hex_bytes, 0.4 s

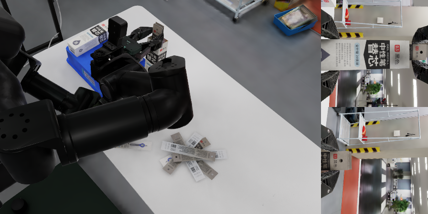R -6 762 868, 64 17 75, 76 1 -65, 34. L -23 924 840, 70 -10 71, 71 -2 -70, 55. Camera 1064, 0 80 60, 100 -1 0

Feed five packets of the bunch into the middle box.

7F87FF8018038078097C17FB7FF7FF8008008007CF
